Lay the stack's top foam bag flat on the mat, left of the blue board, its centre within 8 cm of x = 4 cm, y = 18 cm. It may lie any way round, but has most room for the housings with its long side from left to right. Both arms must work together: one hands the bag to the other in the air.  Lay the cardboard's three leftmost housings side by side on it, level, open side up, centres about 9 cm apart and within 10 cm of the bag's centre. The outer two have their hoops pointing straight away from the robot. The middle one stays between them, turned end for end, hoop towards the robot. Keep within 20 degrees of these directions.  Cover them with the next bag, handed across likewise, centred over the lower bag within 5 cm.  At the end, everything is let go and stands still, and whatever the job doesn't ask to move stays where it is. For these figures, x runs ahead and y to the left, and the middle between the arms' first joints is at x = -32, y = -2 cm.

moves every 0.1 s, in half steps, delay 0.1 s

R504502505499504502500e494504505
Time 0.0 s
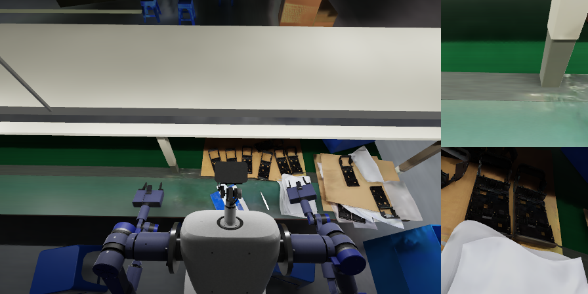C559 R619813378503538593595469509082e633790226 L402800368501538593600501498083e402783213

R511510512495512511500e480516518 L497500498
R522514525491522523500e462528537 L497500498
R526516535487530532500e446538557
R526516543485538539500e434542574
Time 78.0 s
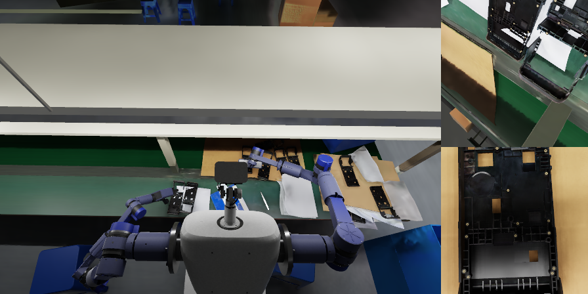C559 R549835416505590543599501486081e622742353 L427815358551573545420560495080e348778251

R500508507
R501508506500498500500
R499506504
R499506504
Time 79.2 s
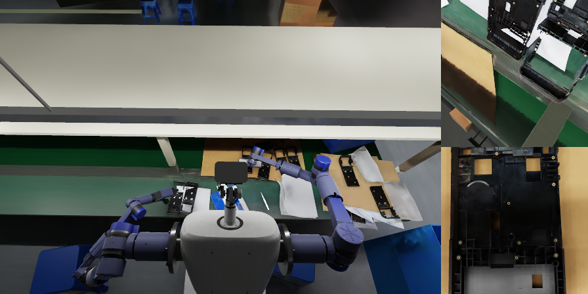C559 R549839420504590543599501488081e621744353 L427815358551573545420560495080e348778251

R499506504
R500504503
hold
hold
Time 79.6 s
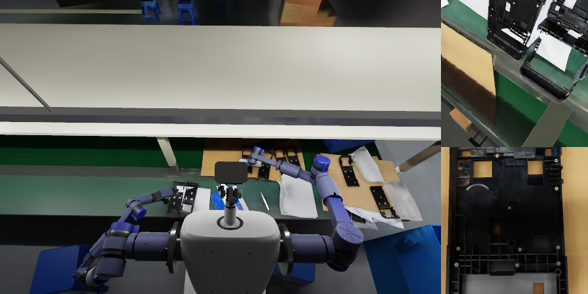C559 R549840420504590543599501489081e620744353 L427815358551573545420560495080e348778251

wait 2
R498504503
R495506507
R495508507500498500500
R495508507
R499512509
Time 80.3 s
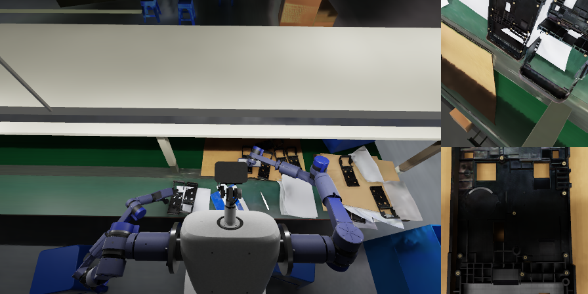C559 R548841422504590543599501490081e619745353 L427815358551573545420560495080e348778251

R502518511
R502520511
R500520510
R499512504500500500460
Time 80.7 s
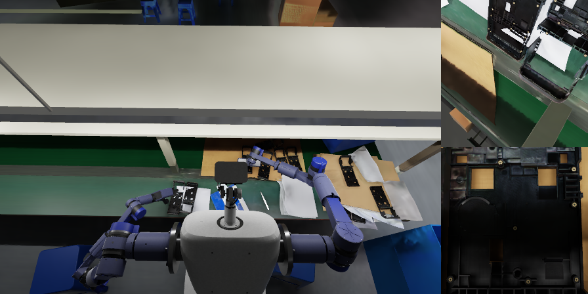C559 R548845424504590543599501490081e617746352 L427815358551573545420560495080e348778251

R499502502500500500460
R500500500500500500460
R498500499500500500460
R500500500500500500460
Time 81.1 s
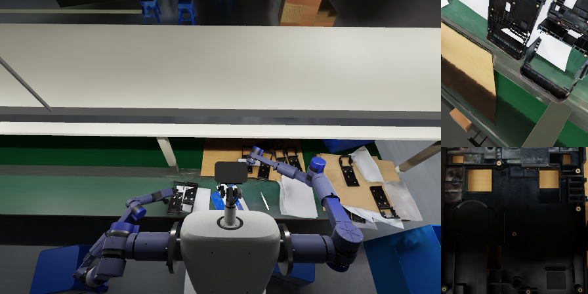C559 R548845424504590543600500491075e616747352 L427815358551573545420560495080e348778251

R500488500
R500478500
R500476500
R502474501
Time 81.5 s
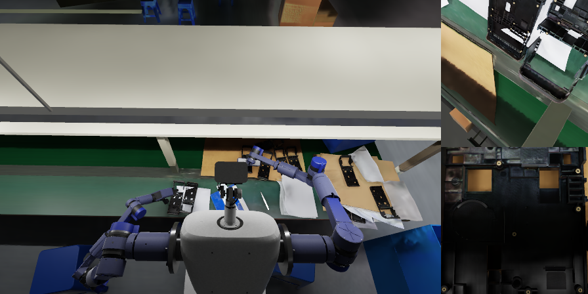C559 R548843424504590543600500491075e617745353 L427815358551573545420560495080e348778251

R502474501
R502474501
R502474501
R500474500
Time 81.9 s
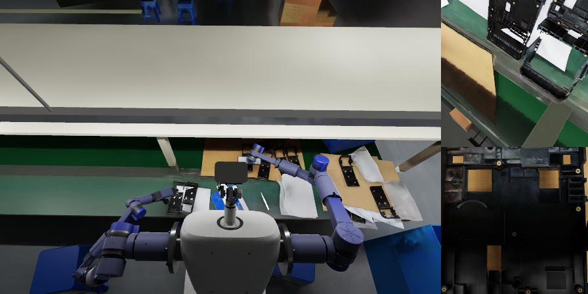C559 R548837424504590543600500491075e619743354 L427815358551573545420560495080e348778251

R500474500
R502474501
R502484501
R500496503
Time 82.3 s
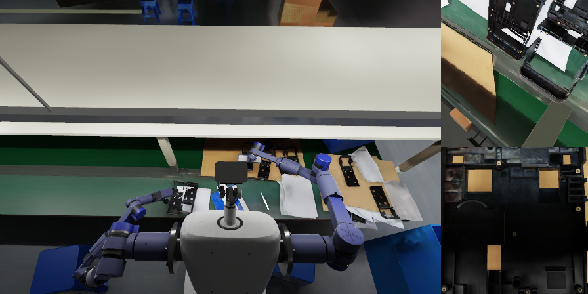C559 R548832424504590543600500491075e619741354 L427815358551573545420560495080e348778251

hold
hold
R473508479498498499490e485514497
R405524427496492495490e435546489
R329530364497488493490e378578469
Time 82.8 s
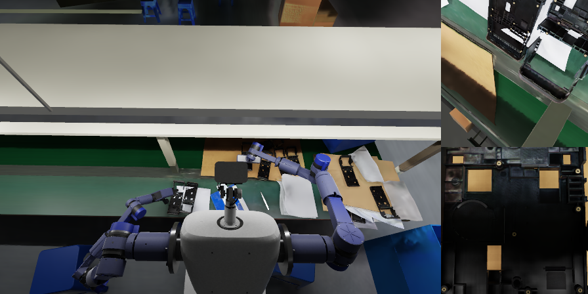C559 R540834418505591542600498493075e611745352 L427815358551573545420560495080e348778251

R289514324498490496490e344590448
R289484317498494499490e336582427
R328464341499500502490e359560426
R394468397e412532448
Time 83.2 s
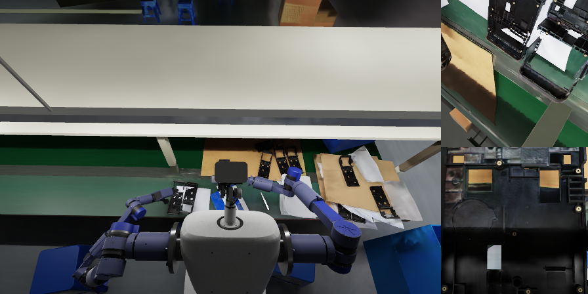C559 R498833381505591541600496497075e586760342 L427815358551573545420560495080e348778251

R458484459e468510480
R493496493
hold
hold
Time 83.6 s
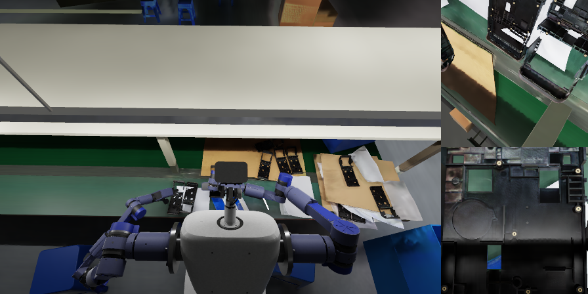C559 R493831376504591541600497497075e576764336 L427815358551573545420560495080e348778251

hold
R492508490502500501490e497510491
R470522462503498502490e479530464
R445532428506496502490e458550434
R430530408507496505490e444556412
R428522404505496503490e444550405
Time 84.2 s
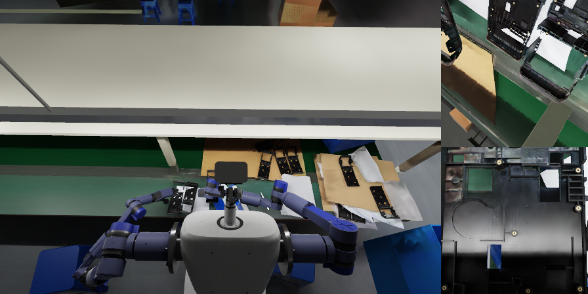C559 R483836364502589545600498499075e570770326 L427815358551573545420560495080e348778251

R441512417505498503490e452536415
R462502447e472520446
R486500478e488506479
R496500495
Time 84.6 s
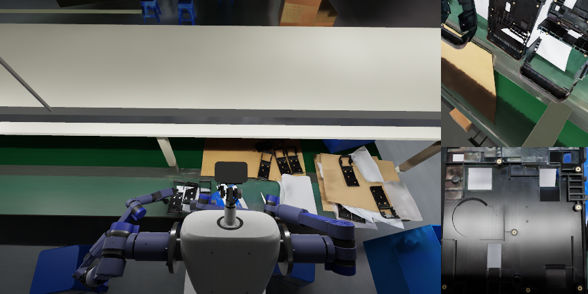C559 R475838352500588547600500499075e562776313 L427815358551573545420560495080e348778251

hold
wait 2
R498510499
R496518499500502500490
R496520499500504500490
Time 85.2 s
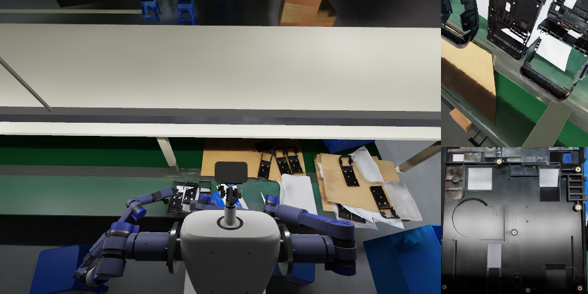C559 R474840352501588547600500499075e562776312 L427815358551573545420560495080e348778251

R496518499
R496516499
R494516498
R494516498
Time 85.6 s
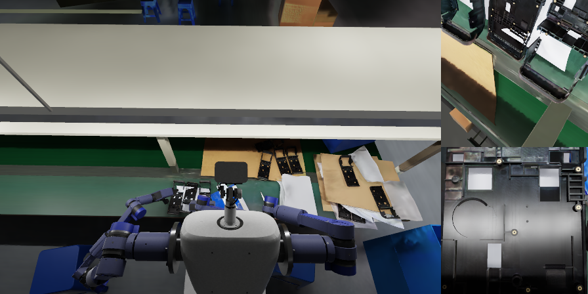C559 R473843352502588548600500497075e560776311 L427815358551573545420560495080e348778251

R491514499
R494510498499500502514
R496510499499500502506
R496506499
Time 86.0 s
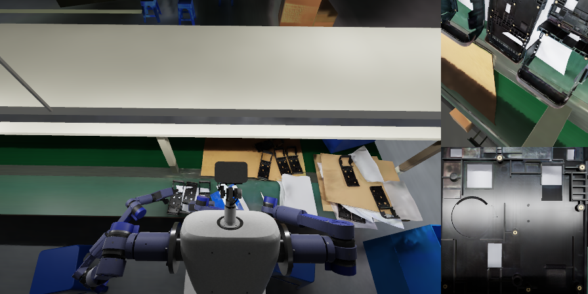C559 R473842352501588548600501496083e559776311 L427815358551573545420560495080e348778251

R500500500500500500500
R500500500
R501512498
hold
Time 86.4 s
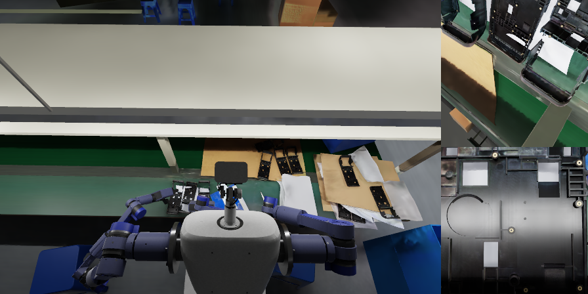C559 R473843352501588548600501496079e559776311 L427815358551573545420560495080e348778251

hold
hold
R500490500
R500480500
R500474500
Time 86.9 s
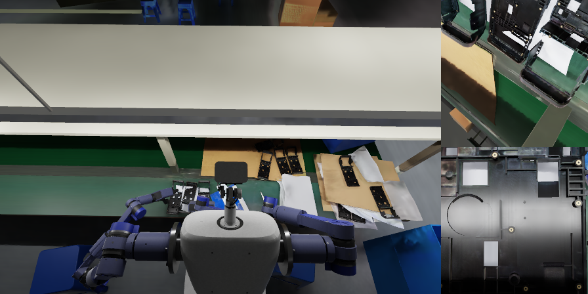C559 R473842352501588548600501496079e559776311 L427815358551573545420560495080e348778251

R502474501
R502474501
R502474501
R502474501
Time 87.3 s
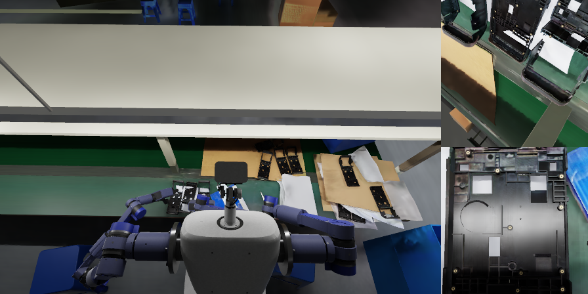C559 R473836352501588548600501496080e560775312 L427815358551573545420560495080e348778251

R502474501
R500486500
hold
hold
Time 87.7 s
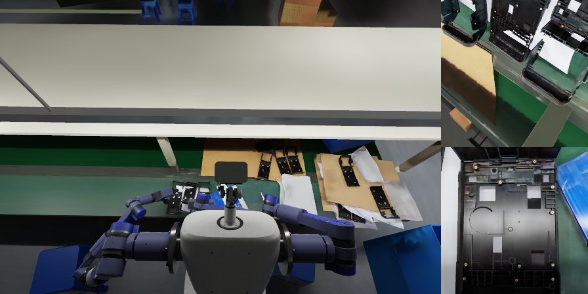C559 R473833352501588548600501496080e560775313 L428815358551573545420560495080e348778251

hold
R513500502494504501500e508504503
R546498510482514502500e529514508
R587494522472524502500e552526512
R619484536467534506500e572534516
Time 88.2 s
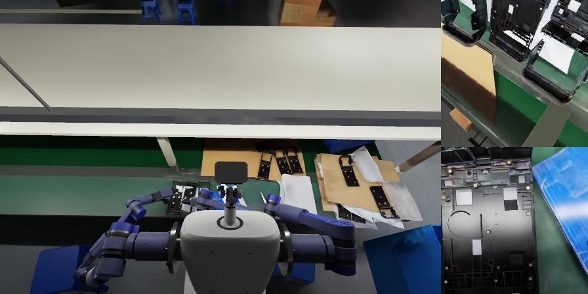C559 R483832355504593536599501486080e567778315 L428815358551573545420560495080e348778251

R642470548466538510500e586534516
R655460554470536511500e591532517
R649456552477532508500e585524515
R624458542485526507500e568516511
